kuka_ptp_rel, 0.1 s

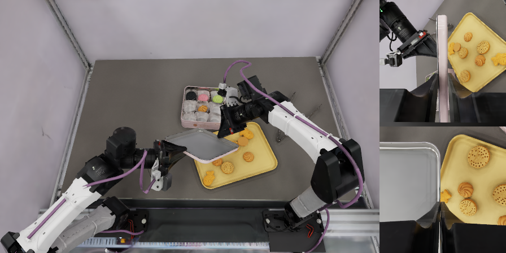R joints 28 91 74 -44 -34 7, 263 -57 165, 9 68 -72, 51 -66 -55, 2. L joints -39 41 42 -22 43 69, 153 66 259, 10 -96 -27, -61 15 -77, 14. Camera -159 13 965, 49 4 -87, 1 -100 -4

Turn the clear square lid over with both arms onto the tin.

R: PTP_REL {A1 -0.23, A2 0.27, A3 -0.32, A4 -0.04, A5 -0.97, A6 0.28}
R: GRIP(0.0)
L: PTP_REL {A1 0.53, A2 1.08, A3 1.58, A4 -1.61, A5 0.70, A6 -0.43}
L: GRIP(0.0)
